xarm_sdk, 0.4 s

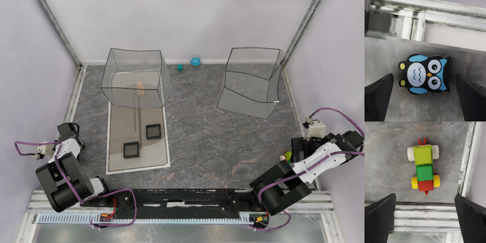R 151 -476 127, 47 1 -88, 8 -100 4, 81. L 136 492 25, -15 68 -72, 98 19 -2, 84. Camera -167 -24 966, 49 2 -87, 3 -100 -1
right.set_servo_cartesian([151.5, -475.6, 127.0, 177.7, -28.0, 5.7])
right.set_gripper_position(810)
left.set_servo_cartesian([136.0, 492.0, 25.3, -178.3, -44.0, 99.7])
left.set_gripper_position(837)

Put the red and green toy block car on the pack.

right.set_servo_cartesian([155.2, -470.5, 120.6, 180.7, -29.4, 4.4])
right.set_gripper_position(819)
left.set_servo_cartesian([135.9, 491.9, 25.2, -178.3, -44.0, 99.7])
left.set_gripper_position(844)
